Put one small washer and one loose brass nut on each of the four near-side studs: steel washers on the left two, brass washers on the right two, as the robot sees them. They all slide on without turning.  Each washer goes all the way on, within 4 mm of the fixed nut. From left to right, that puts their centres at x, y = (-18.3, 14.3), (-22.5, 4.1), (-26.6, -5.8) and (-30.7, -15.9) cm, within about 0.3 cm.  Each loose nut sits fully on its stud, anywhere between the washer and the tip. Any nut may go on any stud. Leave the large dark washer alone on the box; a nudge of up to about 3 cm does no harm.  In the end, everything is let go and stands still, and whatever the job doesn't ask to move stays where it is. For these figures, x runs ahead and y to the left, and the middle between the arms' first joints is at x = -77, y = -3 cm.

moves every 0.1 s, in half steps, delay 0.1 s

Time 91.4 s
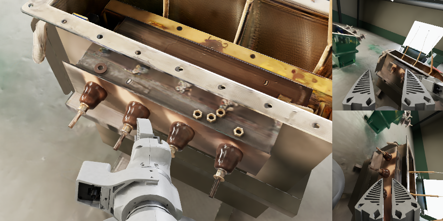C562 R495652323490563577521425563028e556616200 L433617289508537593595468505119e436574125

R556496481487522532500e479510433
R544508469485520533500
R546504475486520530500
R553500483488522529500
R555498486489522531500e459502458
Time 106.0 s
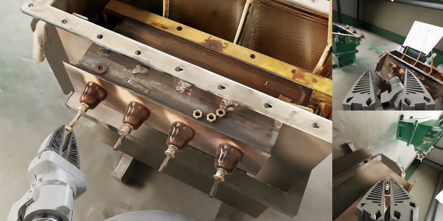C562 R450670330487549586437429531016e526612205 L433617289508537593595468505119e436574125

R505504508
R507502507
R508502505
R508500505
R508500505
R508500505
R507500503
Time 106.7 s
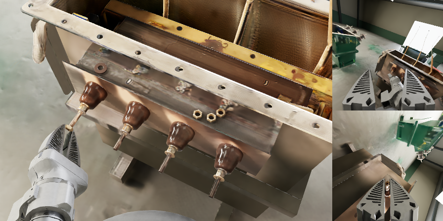C562 R451671331487550586437429532016e526612206 L433617289508537593595468505119e436574125

R504500502
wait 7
R504500507
R508500512
R508500512
R506500510
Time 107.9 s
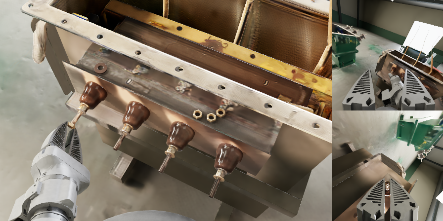C562 R452671333487550586437429532015e526612207 L433617289508537593595468505119e436574125

R505500508
R505500508
R505502511
R504502510
hold
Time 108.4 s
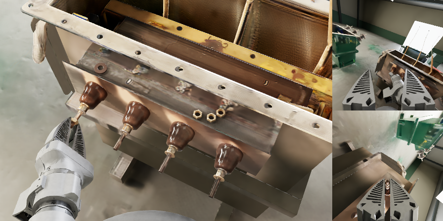C562 R453671335487550586437429532015e527611208 L433617289508537593595468505119e436574125

hold
hold
hold
R499502498500500500514
R499502498500500500512
R498500497500500500507
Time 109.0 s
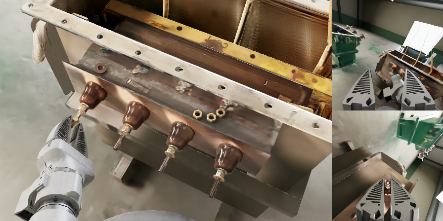C562 R454671336488550586437429532026e526611208 L433617289508537593595468505119e436574125

R496498498
hold
hold
R506492491
R511484484
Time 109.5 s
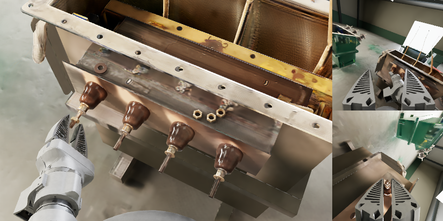C562 R454670336488550586437429532026e528612208 L433617289508537593595468505119e436574125

R515476476
R518472469
R524474471495504508500
R526476474492508517500
R534478478488514526500
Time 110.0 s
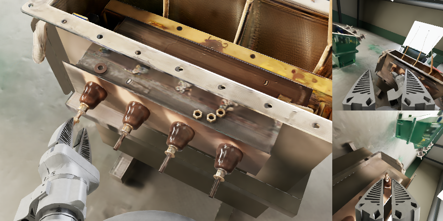C562 R459662330487551585443426535026e536614205 L433617289508537593595468505119e436574125

R539484480485518533500
R539484480485518533500
R539486482485516533500
R540488484485518533500
R541486486487518532500
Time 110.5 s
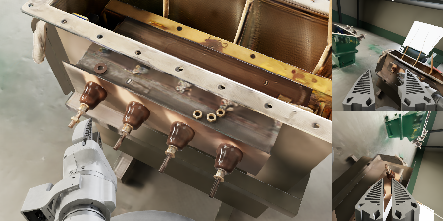C562 R468658327485557581470419551026e541616200 L433617289508537593595468505119e436574125

R541486486490518533500
R542488488490518533500
R542490488487520532500
R542488492487520532500
R542490492490520533500
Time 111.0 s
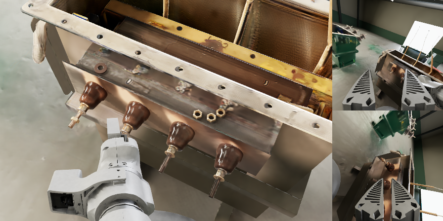C562 R479653325482560578504421561026e544617193 L433617289508537593595468505119e436574125

R542490492490520533500
R542494492489522531500
R543492496489522531500
R540492496489522531500
R543492496489522531500
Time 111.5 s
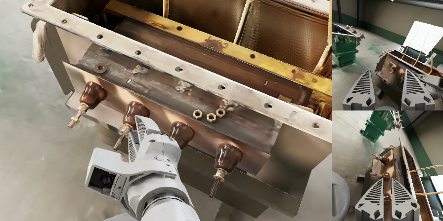C562 R492650325480562576540434564026e542617187 L433617289508537593595468505119e436574125

R541494497489524531500
R540494500488524529500
R540494503486524530500
R541494505486524530500
R539496506486522530500
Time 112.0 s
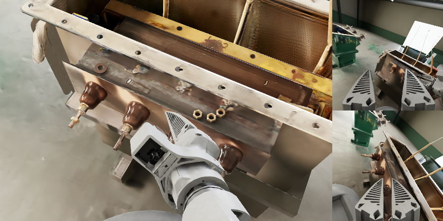C562 R505649326480565574569456558026e536616186 L433617289508537593595468505119e436574125

R538498507486522530500
R538498511487524527500
R532496513487520525500
R519496511490512518500
R513498513493510514500e463488524
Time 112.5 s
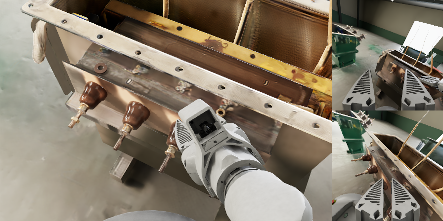C562 R514649328478568570585478548026e530615191 L433617289508537593595468505119e436574125

R513500513493512514500e460486523
R507500515494510513500
R511500514495508510500
R508500509496506509500
R502498506497504507500
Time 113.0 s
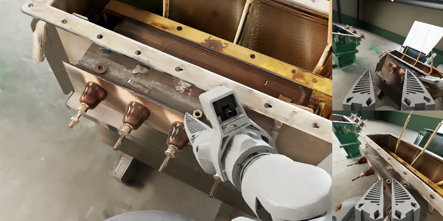C562 R519650331477570568591490540026e525613198 L433617289508537593595468505119e436574125

R500502507495504508500
R502502511495506510500
R499502513495508510500
R495500510495508510500
R497498507497504507500
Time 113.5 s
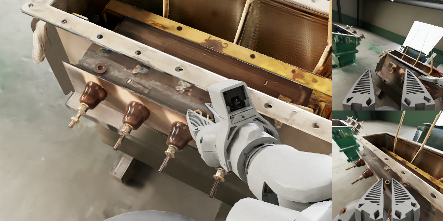C562 R519650333476571566593498536026e523612201 L433617289508537593595468505119e436574125

hold
hold
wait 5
R499504503
R500508507
R500504507
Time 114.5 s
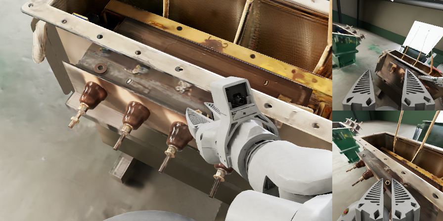C562 R519651334475571566594501535026e522611203 L433617289508537593595468505119e436574125

R500504507
R500506504
R500506504
R501508502
R500510500
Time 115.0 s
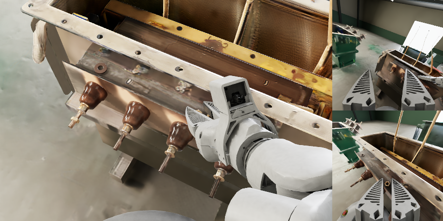C562 R519652335475571566594500535026e521611203 L433617289508537593595468505119e436574125

R500506500
hold
R502502499502500499495
R502502499502500499495
R502502499500500500494
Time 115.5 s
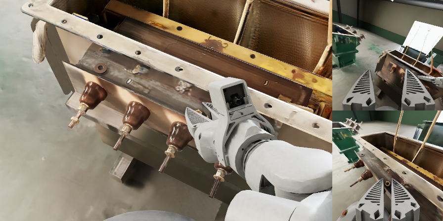C562 R518653335475571566594500535023e521611203 L433617289508537593595468505119e436574125

R504502500499500498494
R504502500499500498494
R503502501500500500494
R502502499500500500495
R502500499500500500494
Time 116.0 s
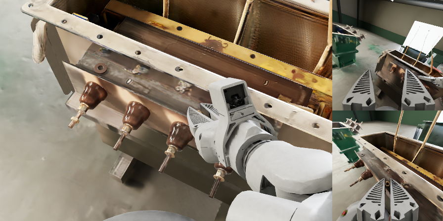C562 R519653335475571566594500535015e521611203 L433617289508537593595468505119e436574125

R502500499500500500507
R500500500
hold
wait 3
R500502500500500500514
R500500500500500500512
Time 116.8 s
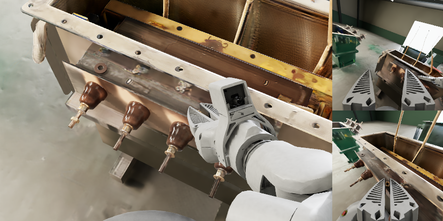C562 R519653335475571566594500535020e521611203 L433617289508537593595468505119e436574125

R502500499500500500507
hold
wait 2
R497494499
R498486497
R498484494
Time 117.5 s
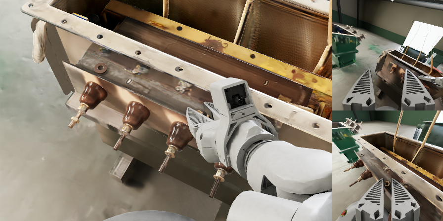C562 R519653334475571566594501535026e522611203 L433617289508537593595468505119e436574125

R498480494
R499484498
R498490501
R497494502
R497494502
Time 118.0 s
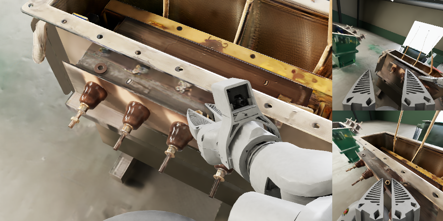C562 R519651333475571566594501535026e522611203 L433617289508537593595468505119e436574125

R497494502
R498494504
R499496503
R498496501
hold
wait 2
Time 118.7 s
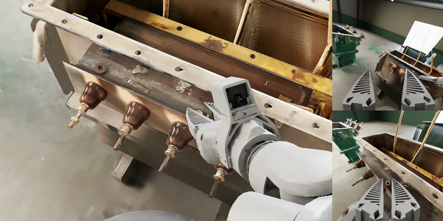C562 R519651334475571566594500535026e522611203 L433617289508537593595468505119e436574125

hold
R500504504
R503506508
R502506506
R500508504
R499512503
R501512502
R500512500
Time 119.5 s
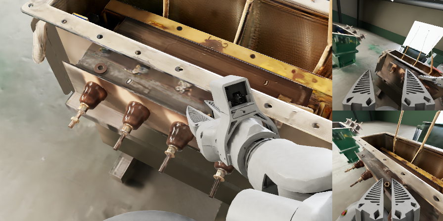C562 R519651335475571566594500535026e522611203 L433617289508537593595468505119e436574125

R499512498
R501510497
R501508497
R499506498500500500495
R499506498500500500495
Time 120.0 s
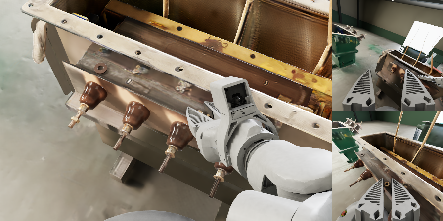C562 R519653335476571567594499535024e521611203 L433617289508537593595468505119e436574125

R499506498498500501494
R499504498498500501494
R499504498500500500494
R502504499500500500494
R502502499500500500495
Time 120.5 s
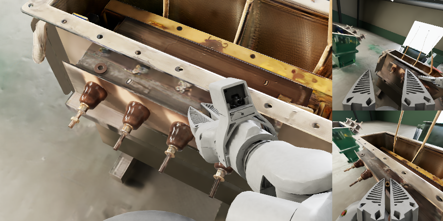C562 R519653335475571566594500535015e521611203 L433617289508537593595468505119e436574125

R502502499500502500495
R502502499500500500495
R502502499500500500495
R502502499500500500507
hold
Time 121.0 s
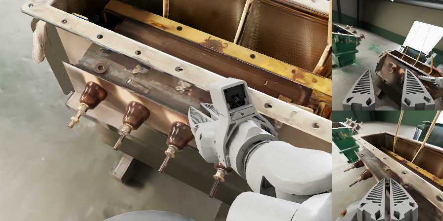C562 R519653335475570567594500535014e521611203 L433617289508537593595468505119e436574125

hold
hold
R502500499500500500514
R502500499500500500514
R500502500500500500508
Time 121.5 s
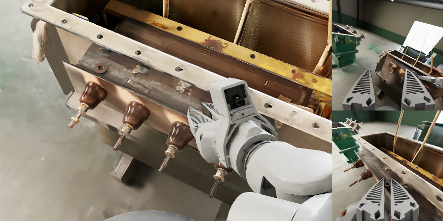C562 R519653335475570567594500535025e521611202 L433617289508537593595468505119e436574125

R497500499
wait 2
R497492499
R498486497
R498482494
R501480494
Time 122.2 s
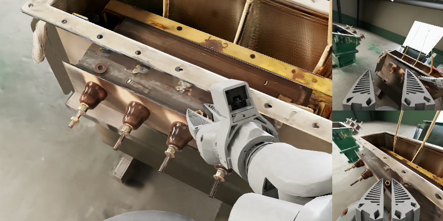C562 R519652334475571566594501535026e522611202 L433617289508537593595468505119e436574125

R502484499
R501490502
R499494503
R498494504
R498494504
R499494503
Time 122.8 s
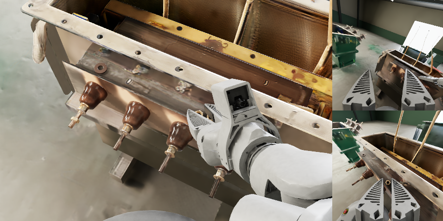C562 R519651333475571566594500535026e523611202 L433617289508537593595468505119e436574125

R501496502
hold
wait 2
R500504504500496500500
R500506507500494500500
R502506506
